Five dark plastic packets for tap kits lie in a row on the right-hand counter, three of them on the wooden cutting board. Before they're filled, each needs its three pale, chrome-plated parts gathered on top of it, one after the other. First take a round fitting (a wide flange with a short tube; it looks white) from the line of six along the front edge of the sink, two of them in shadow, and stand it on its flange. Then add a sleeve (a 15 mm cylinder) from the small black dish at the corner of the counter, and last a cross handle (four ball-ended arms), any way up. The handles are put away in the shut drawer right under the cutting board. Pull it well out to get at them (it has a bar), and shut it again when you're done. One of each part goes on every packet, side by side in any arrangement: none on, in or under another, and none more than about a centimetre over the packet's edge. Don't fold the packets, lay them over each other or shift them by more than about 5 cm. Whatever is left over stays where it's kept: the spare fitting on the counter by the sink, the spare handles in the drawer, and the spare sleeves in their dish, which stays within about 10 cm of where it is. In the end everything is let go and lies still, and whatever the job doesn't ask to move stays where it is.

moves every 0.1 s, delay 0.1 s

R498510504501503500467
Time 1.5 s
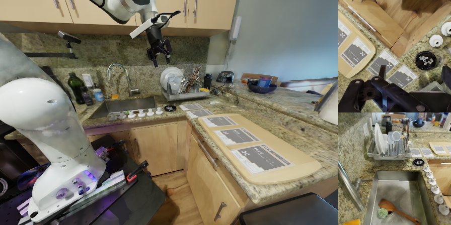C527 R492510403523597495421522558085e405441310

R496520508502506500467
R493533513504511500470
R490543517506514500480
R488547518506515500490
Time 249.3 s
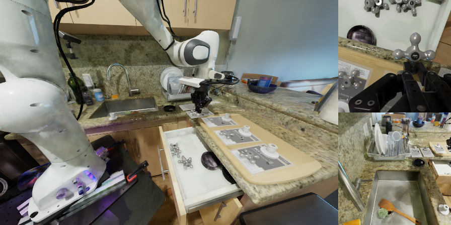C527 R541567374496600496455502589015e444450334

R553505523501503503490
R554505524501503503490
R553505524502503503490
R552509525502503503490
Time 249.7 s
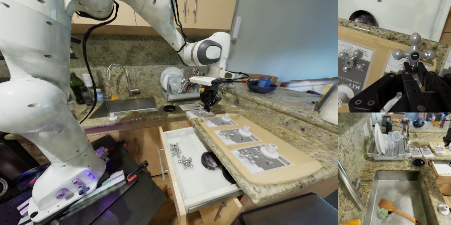C527 R555567378495600494457503590015e454458341

R550512525502503503490
R537512521502502503490
R525520518503501503490
R515526515503500503490
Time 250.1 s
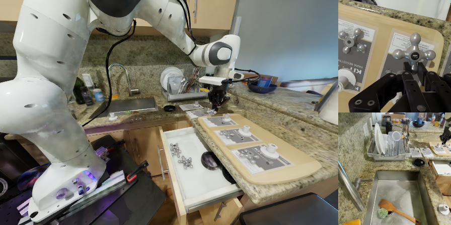C527 R567569382494600493459504591015e464467345

R508528512504500503490
R505523511504500502490
R504519510505500501490
R504516511505500501490
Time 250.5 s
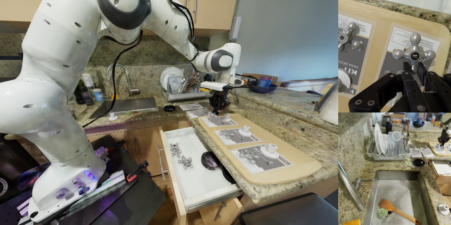C527 R569575383492599492459504591015e467472347

R504515511505500500490
R505514511505500500490
R505512511505500500490
R504512510505500500490
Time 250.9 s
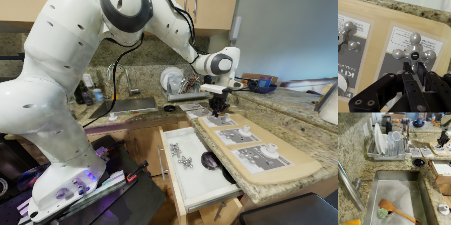C527 R569579383492599491459504591015e468474348

R504512510506500500490
R504513510506500500490
R504511510506500500490
R503509510505500500490
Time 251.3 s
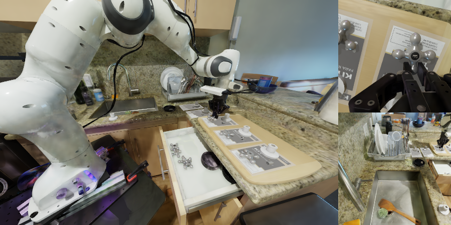C527 R569581383491599491459504591015e469475348

R503506510505500500490
R503505510505500500490
R503504510505500500490
R503504510505500500490
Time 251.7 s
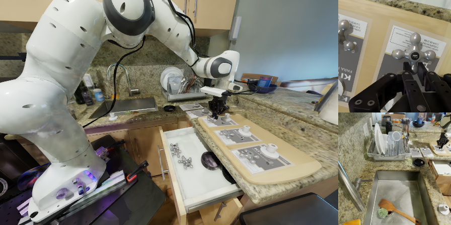C527 R569583383491599492460504591015e470475348

R503504508504500500490
R503503505503499500490
R502501502
hold
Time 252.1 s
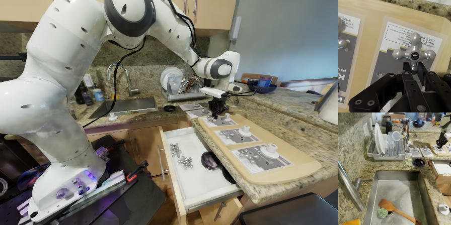C527 R570584385491600495461501592015e470476348

hold
hold
hold
hold
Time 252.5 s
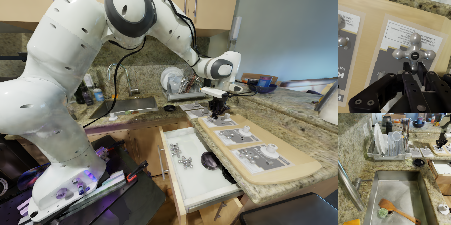C527 R570583385492600496460500591015e470476348

hold
R499501499
R499503499
R499503499500500500515
R499503499500500500515
R499502500500500500515
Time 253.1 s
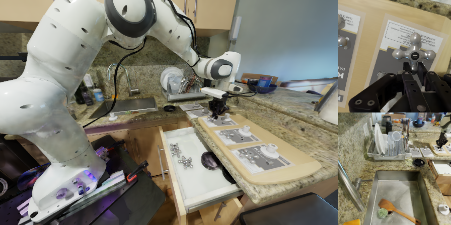C527 R570584385491600496459500591019e470476348

R499501500500500500507
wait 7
R499491499
R499481499
R493467498500500500510
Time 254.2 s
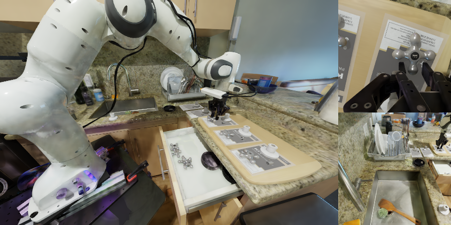C527 R570584386492600496459500591030e470476348

R486453496500499500510
R470460491500496500506
R455471485499493500500
R444485481498492500500
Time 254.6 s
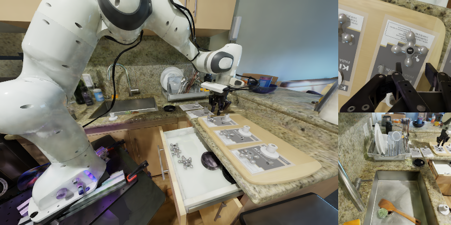C527 R569575386493600498458499591040e467471346

R440494479498491499500
R438497478498490498500
R439497478498490498500
R439495478499489497500
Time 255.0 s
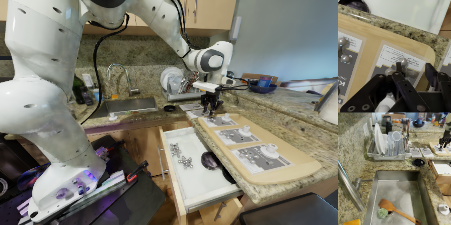C527 R557574383493600498452498588040e459462343

R440494478499489497500
R442493479499490497500
R443496479499490497500
R445498480500490497500
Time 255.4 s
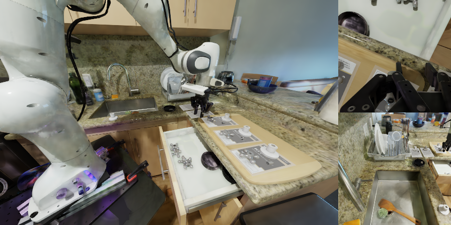C527 R543575379494600498444499583040e449454338

R448505481500490496500
R450511481500489496500
R455519483499489496500
R460525485499489496500
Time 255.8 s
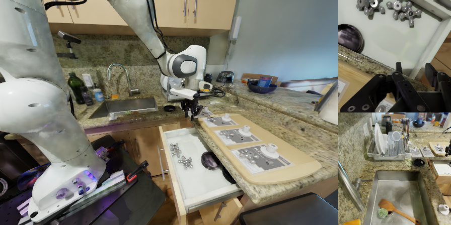C527 R527579374497600498436499577040e440448332

R467531487500490497500
R472534489500490497500
R477533491500490497500
R485524494500492497500
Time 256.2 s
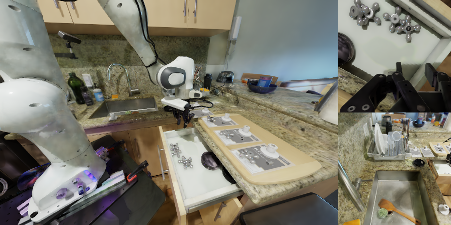C527 R518588371499600498430500571040e438447331

R491522496499494498500
R495520498499496498500
R498519499499497499500
R499518500499497499500
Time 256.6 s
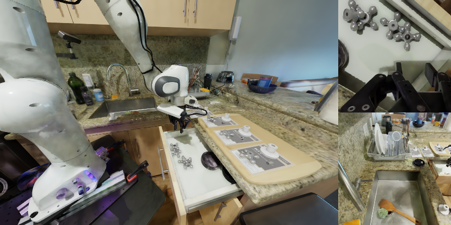C527 R513595370501600499426501567040e440448333

R500514500499497499500
R501512501
R502510501
R502509501
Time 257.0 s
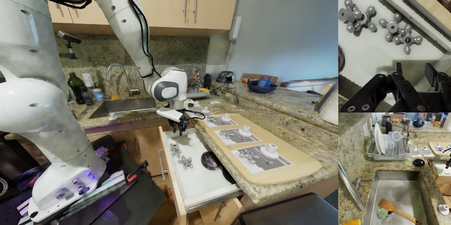C527 R512600369501600498424502565040e442449335

R503510501
R503510501
R503508501
R503505501
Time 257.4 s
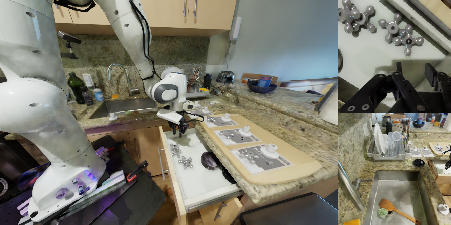C527 R512603369501600498424502565040e444450336

R503502502
R503500502
R504500502
R503500502
R503500502
R503500501
R502500501
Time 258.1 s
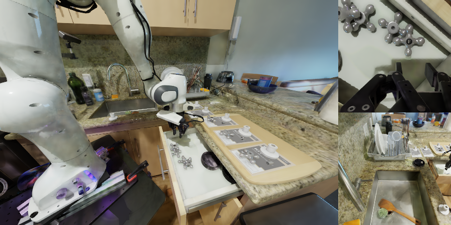C527 R512604369502600498424503565040e445451337

hold
hold
hold
hold
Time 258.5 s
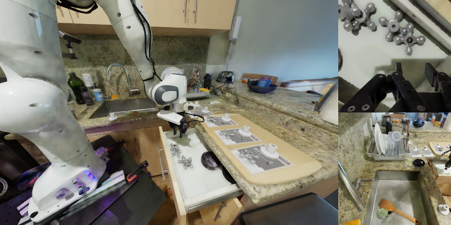C527 R513604369502600498424503564040e445451337

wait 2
R497509496501500501490
R494519492501500501490
R494527491501500501493
R495530491
R496528493
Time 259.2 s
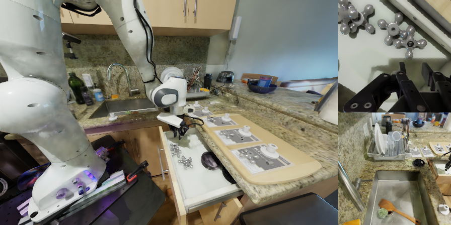C527 R512607368501600498423502564029e447452338

R497518496
R499514498
R500511500
R501509500
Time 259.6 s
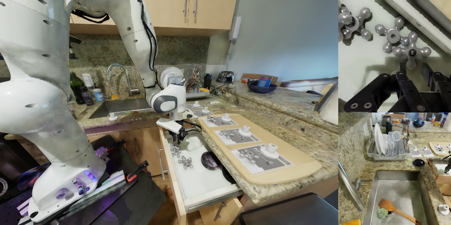C527 R510615367500600498423502564029e452456341

R502510500
R502510500
R502508500
R502508500
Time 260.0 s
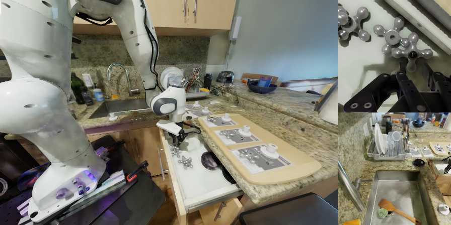C527 R510617367500600498423502564029e454458342

R502508500
R502506500
R502504500
R502502500
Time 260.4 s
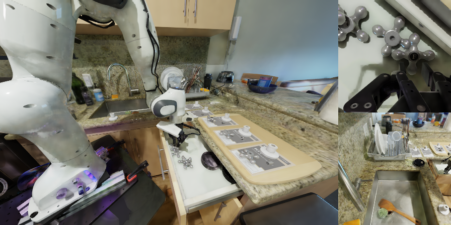C527 R510620367500600498423502564029e455459343

R502501500
hold
hold
R500500500500500500470
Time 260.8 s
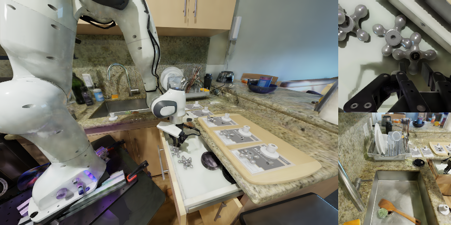C527 R511620367501600499423501564029e456459343

R500500500500500500470
R500500500500500500474
R500500500500500500483
R500500500500500500485
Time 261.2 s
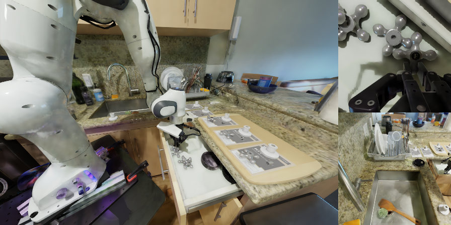C527 R511620367501600499423501564015e456459343

R500500500500500500485
R500500500500500500485
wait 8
R499497503
R498494505
R497490507
R497486508
R496478507
R496470505
R496455503
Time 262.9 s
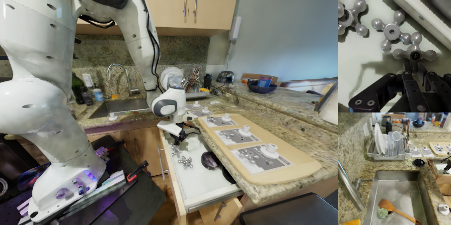C527 R512618369502600500423501564015e454458342

R497443501499502502490
R501431505498505502490
R505424510498507502490
R508421515497509501490
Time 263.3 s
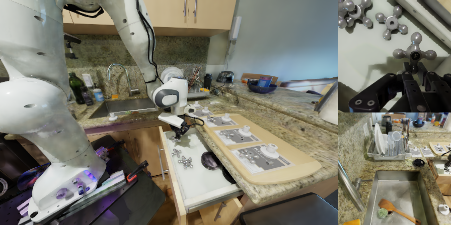C527 R514605371501600501424500565015e447453338

R510421518497510501490
R511425519497510502490
R513429519496510502490
R518446522496510502490
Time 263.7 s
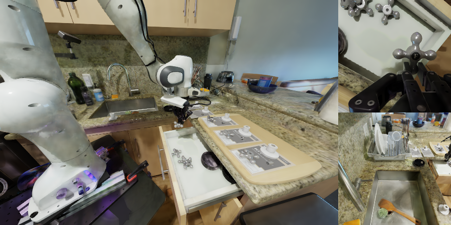C527 R518584379499600501429498570015e438447332

R522462526495509501490
R518479519495507501490
R520492522495507501490
R524500526495507502490
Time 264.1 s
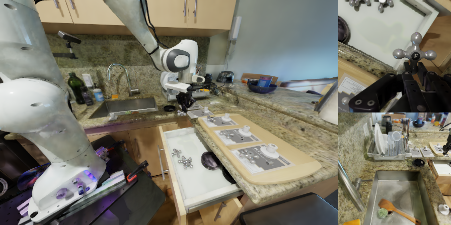C527 R524571387499600502433498574015e437447332

R528503530495508502490
R531503535495508502490
R532503538495508502490
R531502539496508502490
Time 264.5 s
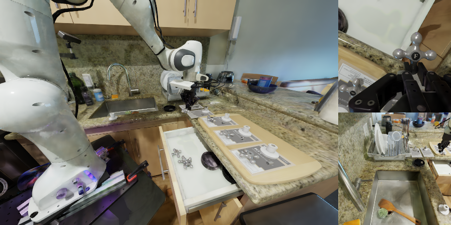C527 R531572395499600501437499577015e443451338

R531502540496509502490
R531501540496509503490
R531501540496509503490
R532501540496509502490
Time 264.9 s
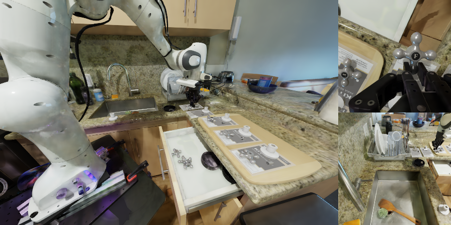C527 R539572405498600500440499580015e450456345

R532502540496509502490
R526514532496508502490
R520522524497506501490
R513524515497505501490
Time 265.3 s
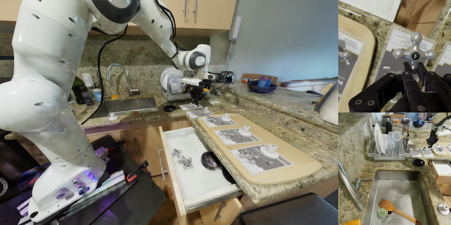C527 R548574417496600500445498584015e458466352

R507523508497504501490
R503518505497504500490
R502514503497504500490
R501512502498504499490
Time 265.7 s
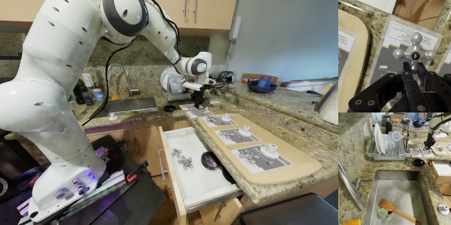C527 R550582419495600499446498584015e462473356

R501510502498504499490
R501509501498503499490
R500508501498503499490
R501505501498503499490
